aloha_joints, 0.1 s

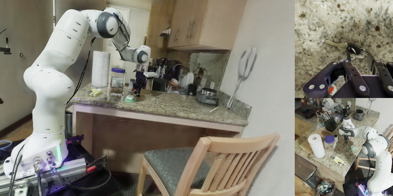R joints 5 24 7 -96 -1 119 -89, 644 132 32, -3 2 -100, -99 -17 3, 37. Camera -200 -662 349, 74 60 -29, 66 -74 16
[0.085, 0.423, 0.124, -1.678, -0.017, 2.072, -1.557, 0.42]

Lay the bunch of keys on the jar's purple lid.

[0.093, 0.441, 0.119, -1.673, -0.052, 2.105, -1.553, 0.42]
